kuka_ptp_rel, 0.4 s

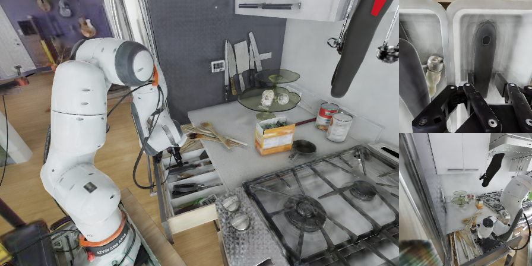R joints 14 25 10 -140 -55 167 99, 419 222 -140, 16 -6 -99, 40 92 1, 40. Camera 44 -478 590, 49 66 -57, 75 -65 -10

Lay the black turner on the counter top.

PTP_REL {A1 -1.02, A2 -0.21, A3 1.00, A4 -0.15, A5 1.69, A6 -0.38, A7 -1.73}
GRIP(0.2)
